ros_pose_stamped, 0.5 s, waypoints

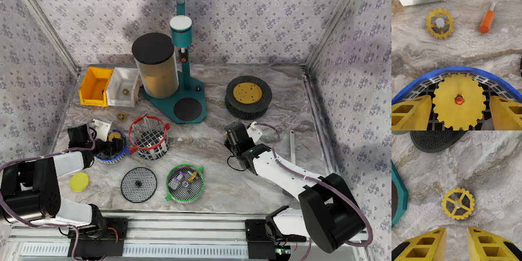R 311 -179 70, 63 4 -78, -53 -71 -47, 19. L 339 310 30, 68 -25 -69, -31 -95 3, 56. Camera -84 -49 877, 48 2 -88, 1 -100 -2
right_pose: {position: {x: 0.3113, y: -0.1793, z: 0.0701}, orientation: {x: -0.874, y: 0.353, z: -0.301, w: 0.145}}
right_gripper: {position: 0.0189}
left_pose: {position: {x: 0.3390, y: 0.3100, z: 0.0296}, orientation: {x: 0.910, y: -0.139, z: 0.384, w: 0.077}}
left_gripper: {position: 0.0563}

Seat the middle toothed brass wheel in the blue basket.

right_pose: {position: {x: 0.3110, y: -0.1791, z: 0.0702}, orientation: {x: -0.875, y: 0.351, z: -0.303, w: 0.142}}
right_gripper: {position: 0.0192}
left_pose: {position: {x: 0.3116, y: 0.3172, z: 0.0430}, orientation: {x: 0.928, y: -0.109, z: 0.349, w: 0.071}}
left_gripper: {position: 0.0555}
